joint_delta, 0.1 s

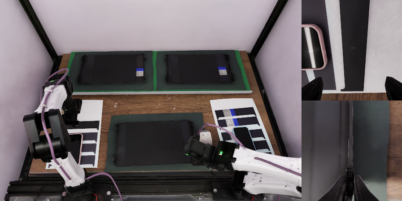R joints 64 59 34 -49 20 60, 135 -157 65, 42 6 -91, 3 -100 -5, 9. L joints 13 101 74 -62 0 -78, 308 378 73, 0 1 -100, 100 1 0, 71. Camera -161 38 953, 54 0 -84, -2 -100 -1

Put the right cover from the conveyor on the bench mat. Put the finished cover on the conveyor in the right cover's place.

R505515483531558511491 L502495500487506499499
